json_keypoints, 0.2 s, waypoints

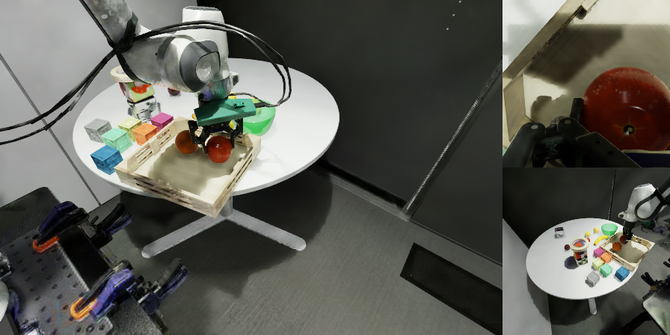R 570 18 47, -1 0 -100, -86 51 1, 77. Camera 205 -412 490, 56 48 -68, 64 -77 -1
{"arm": {"points": [570.8, 18.5, 166.7, 611.5, -6.4, 46.4, 528.1, 43.3, 47.0]}}

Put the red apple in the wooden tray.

{"arm": {"points": [576.7, 19.1, 165.4, 623.0, -9.4, 45.5, 530.4, 46.7, 45.3]}}
